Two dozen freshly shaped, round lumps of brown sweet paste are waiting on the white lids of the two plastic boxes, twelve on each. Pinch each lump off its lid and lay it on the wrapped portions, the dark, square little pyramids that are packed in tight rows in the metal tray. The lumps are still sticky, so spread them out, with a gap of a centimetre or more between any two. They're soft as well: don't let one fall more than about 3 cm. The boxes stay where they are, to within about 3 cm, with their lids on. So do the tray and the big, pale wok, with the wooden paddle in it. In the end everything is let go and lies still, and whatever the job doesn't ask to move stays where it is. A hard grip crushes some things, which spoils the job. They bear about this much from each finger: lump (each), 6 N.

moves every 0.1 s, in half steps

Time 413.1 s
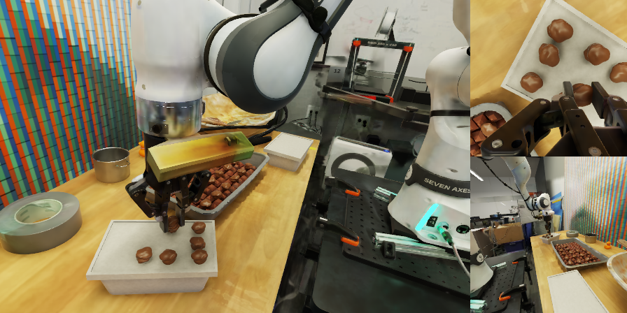C525 R477574337500600500420500440021e569442370

hold
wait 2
R499504528500494500500
R501504557500488500500
R503506586500484500500
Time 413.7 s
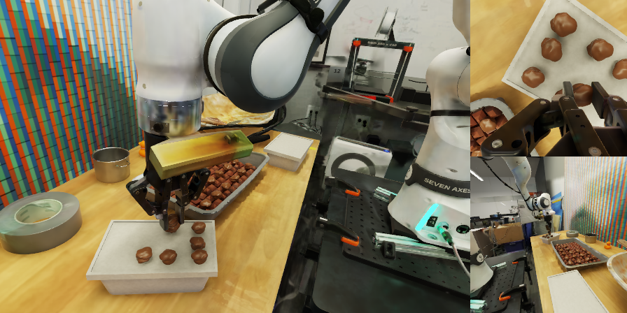C525 R477575340500600500422500438021e569442371

R505506605500484500500
R508502602500486500500
R512498600500486500500
R514494596501484502500
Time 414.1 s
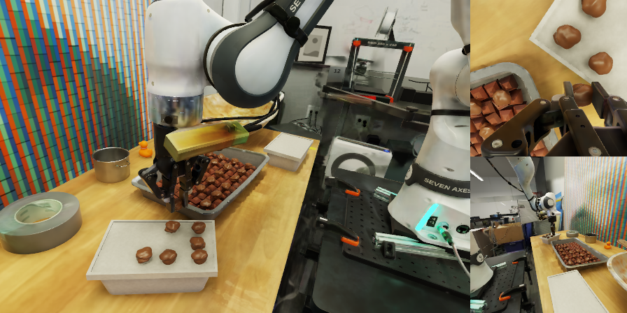C525 R476577353501600499426500433021e569442375

R515492587501486502500
R516492592501486502500
R517492593500486500500
R516492589500486500500
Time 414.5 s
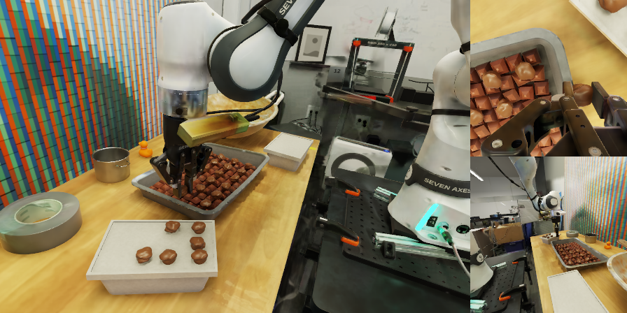C525 R477577368501600499431500427021e570441380

R514506590501484502500
R513518586501484502500
R513526576501484502500
R506540554501490502500
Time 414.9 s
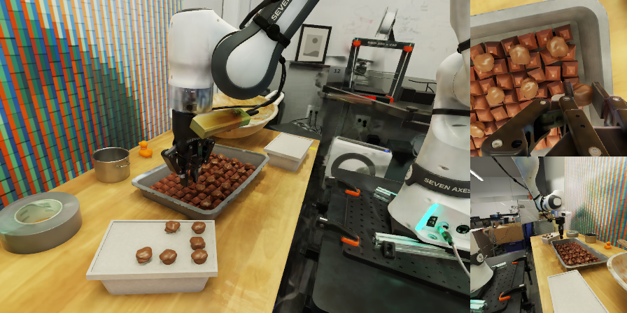C525 R478579381500600499436499423021e570441384

R497548532501494502500
R492552516
R490548510501496502500
R490534510
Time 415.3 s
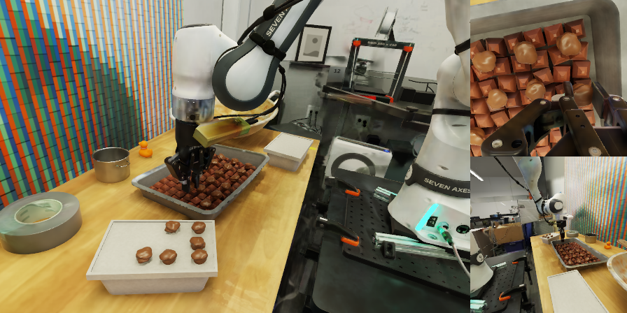C525 R479585383499600498437498423021e568443385

R489528511
R489524511504496502500
R489524511506496501500
R490522510506496501500
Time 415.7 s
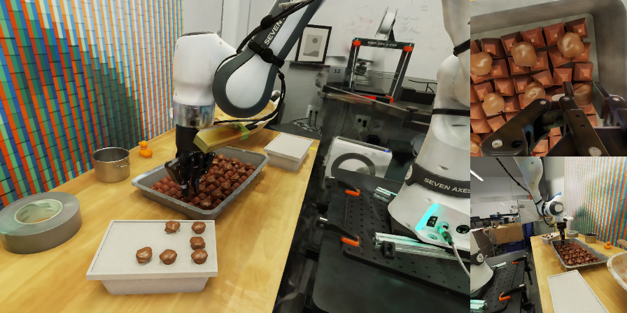C525 R479588383498600498437497422021e566444386

R496518508504496499500
R501514504505496496500
R502510503505496496500
R501506504505496496500
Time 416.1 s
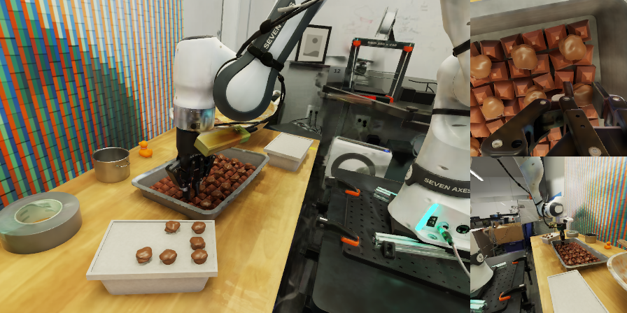C525 R479590383499600498437498422021e566445386

R499506506505496496500
R499504506505498496500
R499504506505498496500
R499504506505498496500
R499504506
R499504506
R498502504
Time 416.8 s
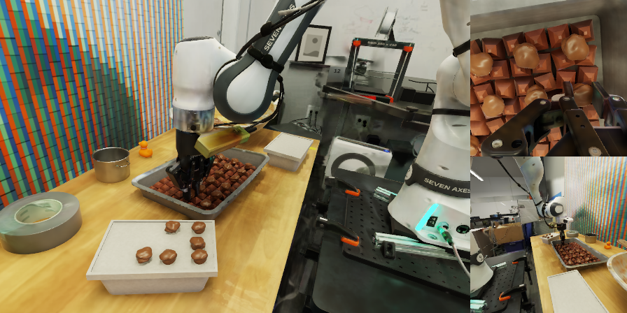C525 R479590383500600499439499421021e565446386

hold
hold
hold
hold
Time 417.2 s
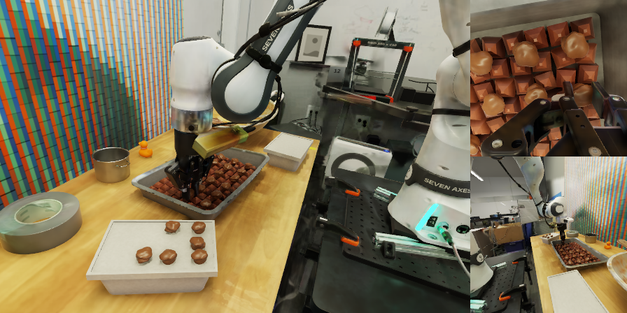C525 R479590384501600500438500422021e565446386

hold
hold
R503500500500498500515
R503500500500498500515
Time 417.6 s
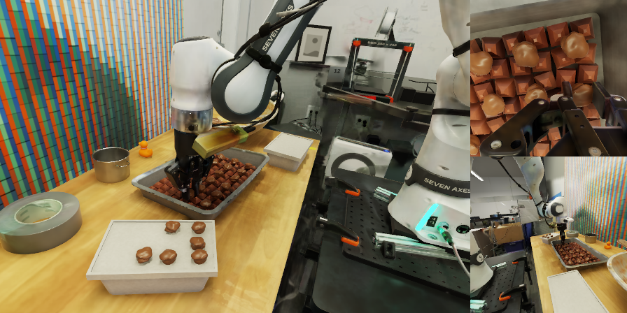C525 R479590384501600500438500422028e565446386

R503500500500500500513
R503500500500500500505
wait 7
R502468499500494500500
R500436500500488500500
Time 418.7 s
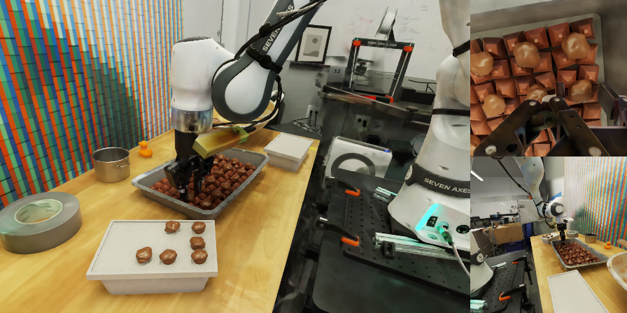C525 R479591384501600500438500422037e565446386

R499406473498482501500
R495380445498478501500
R495396418498478501507
R498424403497480500507
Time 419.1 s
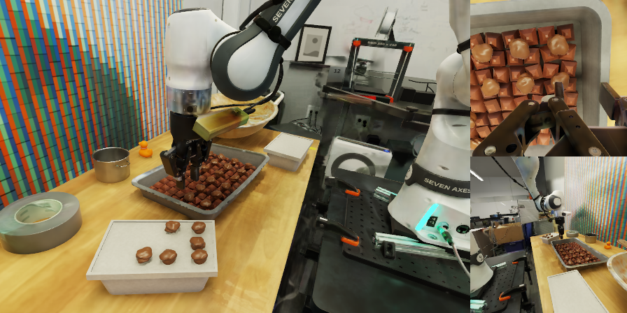C525 R478578377500600501445501416041e570441383

R499452397497482500505
R497476398496484501500
R494486398496486501500
R490486406497488500500
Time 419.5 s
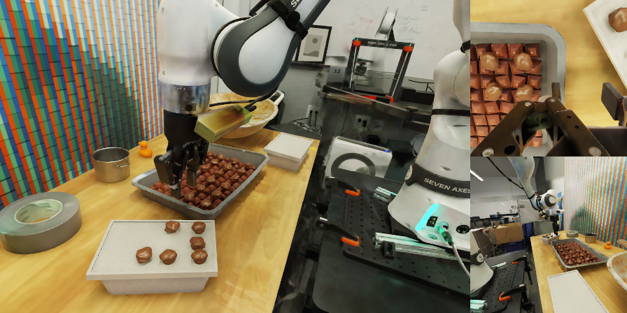C525 R478574362500600501454501411044e572439379

R489488430497492500500
R486494440497494500500
R485502451497494500500
R486508455
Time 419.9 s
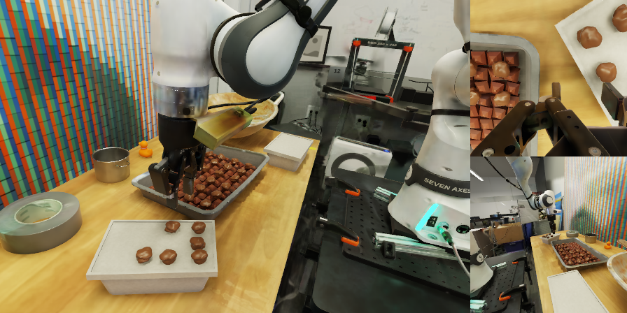C525 R478573353500600501457500409044e572439376

R485510458
R485510461499496498500
R484508467
R484506469
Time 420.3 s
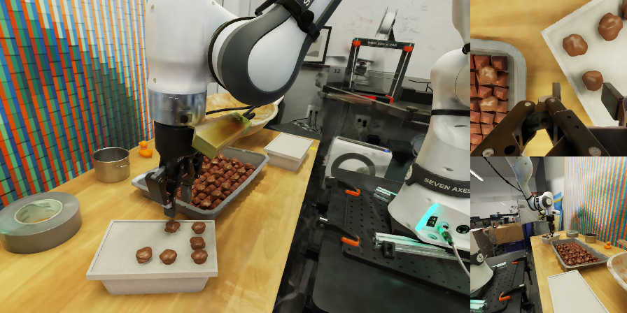C525 R478575349500600500459501409044e570441375

R484506472498498501500
R485504474
R485504474
R486502478
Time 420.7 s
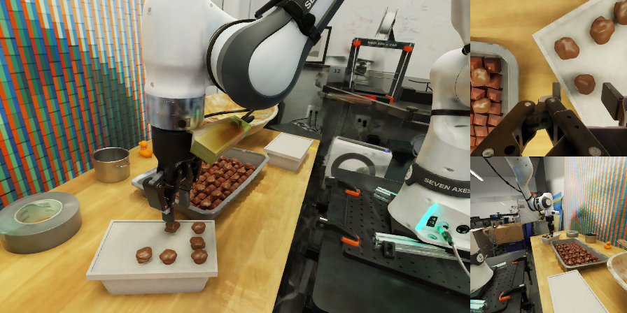C525 R477576346500600501460501408044e569441374

R485502484
R485500487
R486500488
R487500490
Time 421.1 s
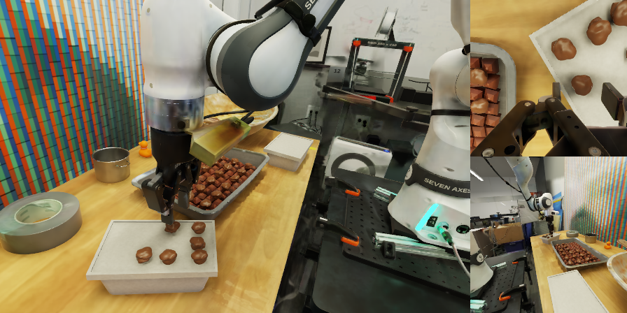C525 R477576346500600501460501408044e569441374

R487500490
R488500491
R491500495
R496502498
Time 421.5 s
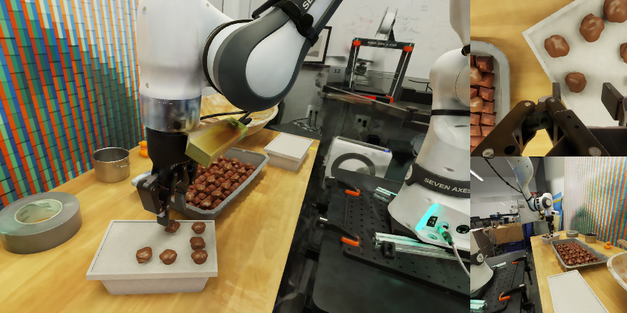C525 R476576344500600500460500408044e568442374

hold
hold
hold
hold
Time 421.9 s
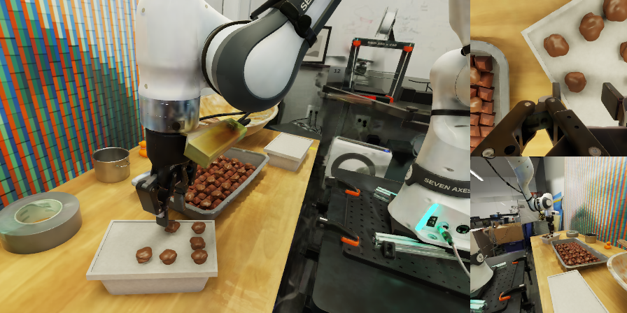C525 R475576344500600500460500408044e568442374

hold
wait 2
R493514501500498500500
R487528503500498503500
R486542501
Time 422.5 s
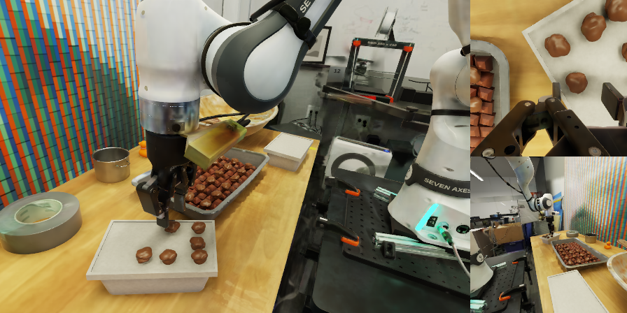C525 R476577345500600500461500408044e567443374

R486550501
R492540499
R499526498500500500500
R499512498500500500480
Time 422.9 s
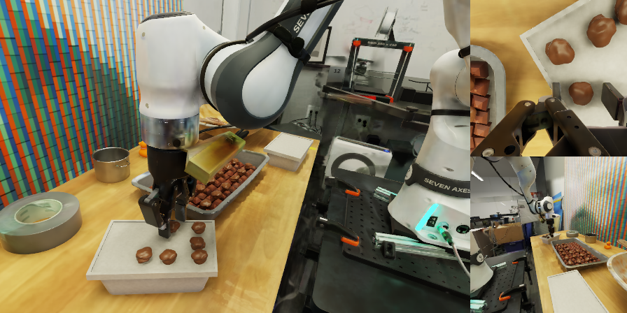C525 R476583345501600500461500408043e564445375

R494502499500500503480
R493500501500500503482
R494500499500500503491
R494500499
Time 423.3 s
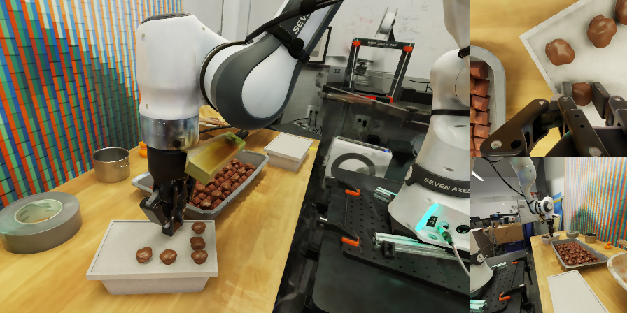C525 R476583345501600500461500408023e564446375

R494500499
R494500499
R494500499
R496500498
R499502498
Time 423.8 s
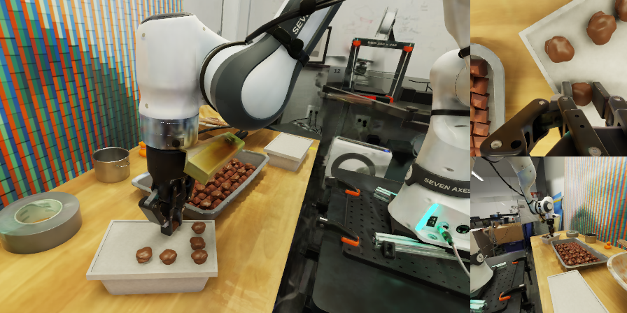C525 R476583345501600500461500408023e564446375

R499500498
hold
R502488499
R502474499
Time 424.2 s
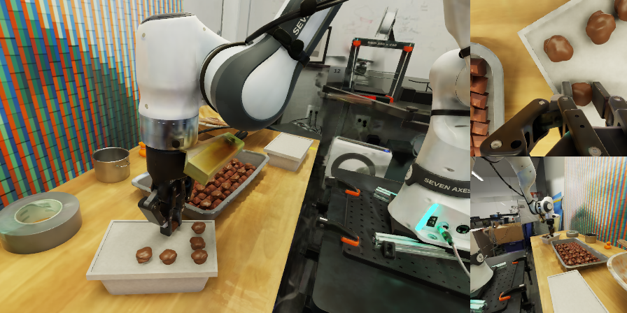C525 R475583344500600500461500408023e564446374

R502454499
R504438499
R510444500
R516456501
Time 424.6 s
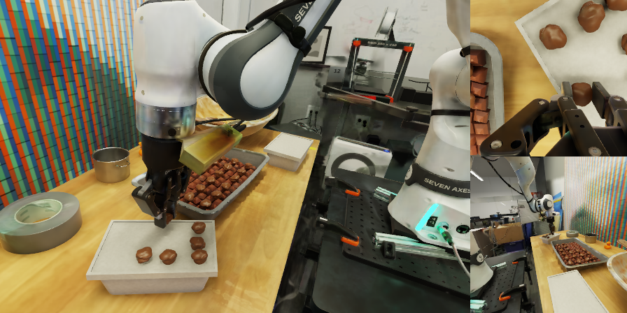C525 R473577344497600500460499408023e566444374

R521472501501500494500
R524484502499500493500
R524488502499500493500
R526488500499500493500
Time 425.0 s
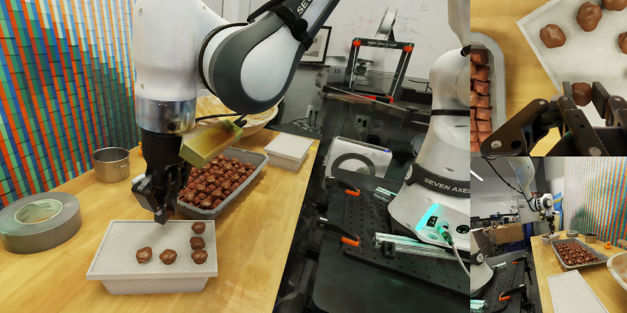C525 R473576344498600500460499408023e567443374

R521488501499498493500
R514488502
R510492503
R504498505
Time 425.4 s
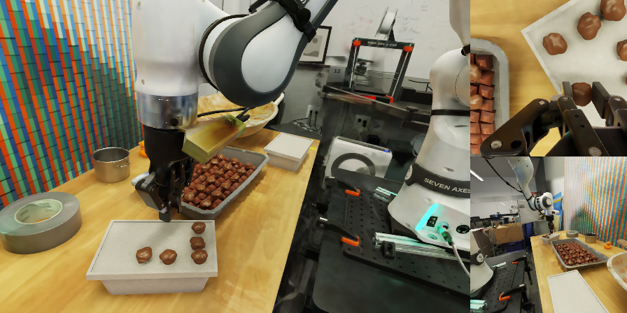C525 R475574344501600500461500408023e568442374

R502502503
hold
hold
R496502498
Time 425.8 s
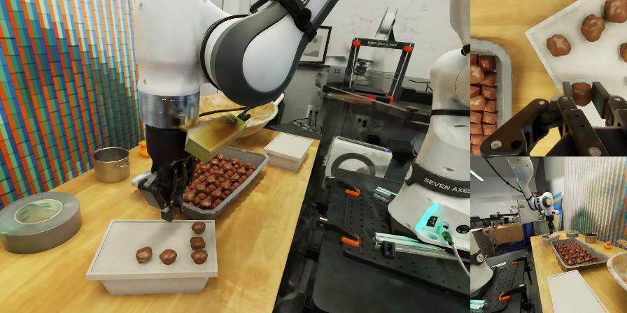C525 R476574345501600500461501408023e569442374

R496500498
R496500498
R496500498
R496500498
R496500498
R496502498
R496500498
R496502498
R496502498
R496502498
R496500498
R498502530500494503500
R500502558500486503500
R501504563500486503500
R506504579500486500500
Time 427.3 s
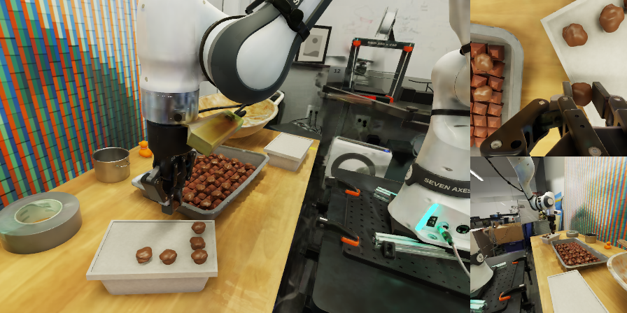C525 R475575349501600500465500406023e569442376

R511504585500486500500
R514502593500484500500
R515500572500488503500
R516498573500488503500
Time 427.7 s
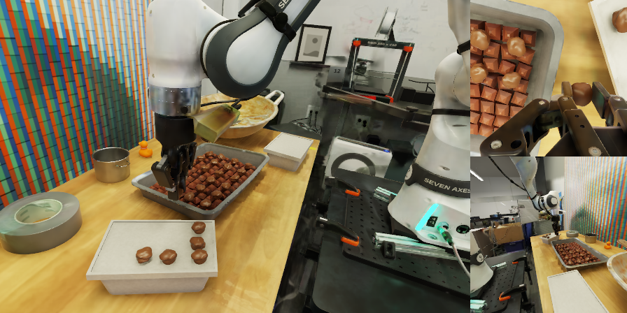C525 R475576363501600499472500404023e569442381

R519498576500486503500
R519498586501484502500
R517498571501486502500
R516498576501486502500
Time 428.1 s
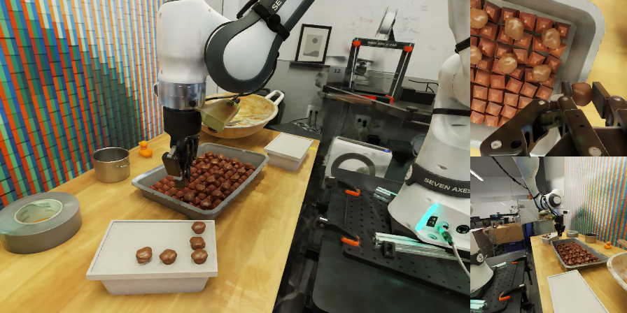C525 R476576375501600499478500402023e570441385

R516498579501486502500
R516498589501484502500
R515498572502488503500
R513498576501488504500
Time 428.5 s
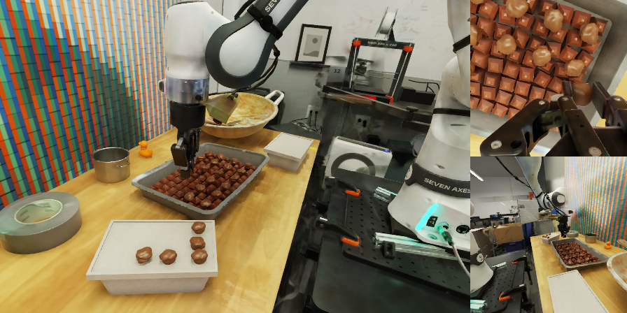C525 R476576386501600499484500401023e571441388

R516500579500486503500
R516500589501484502500
R515500572501488502500
R514508573501486502500
